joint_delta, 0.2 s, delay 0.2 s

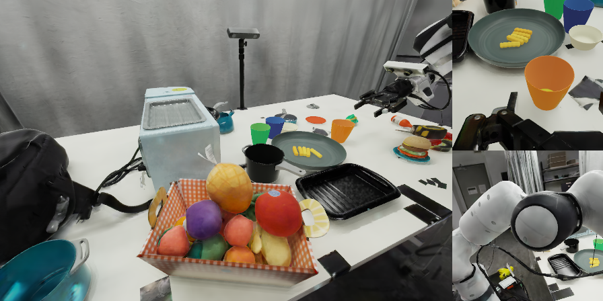R joints -43 61 -5 -68 60 93 47, 605 -330 119, 40 77 -50, 89 -46 -1, 87. Camera 409 515 378, 67 -53 -52, -63 -77 -3

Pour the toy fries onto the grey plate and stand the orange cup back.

done
